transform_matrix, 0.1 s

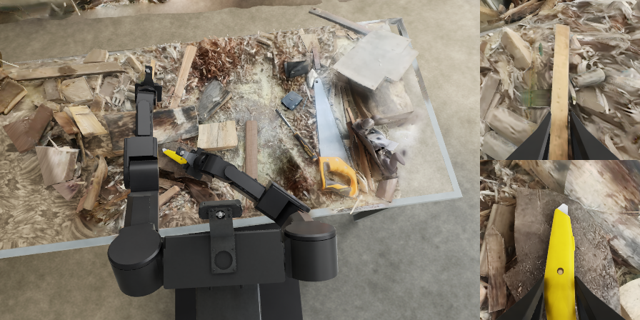R 358 153 81, 34 65 -68, 89 -45 2, 32. L 703 301 45, 72 10 -69, -6 -98 -21, 19. Camera -18 -45 1292, 29 0 -96, -5 -100 -1
right matrix: 0.297 0.892 0.341 0.358 0.612 -0.452 0.649 0.153 0.733 0.016 -0.680 0.081; gripper: 0.032
left matrix: 0.690 -0.065 0.721 0.703 -0.193 -0.977 0.097 0.301 0.698 -0.206 -0.686 0.045; gripper: 0.019

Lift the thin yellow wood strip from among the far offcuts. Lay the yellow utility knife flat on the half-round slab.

right matrix: 0.285 0.893 0.347 0.360 0.608 -0.448 0.655 0.158 0.741 0.024 -0.671 0.082; gripper: 0.000
left gripper: 0.000
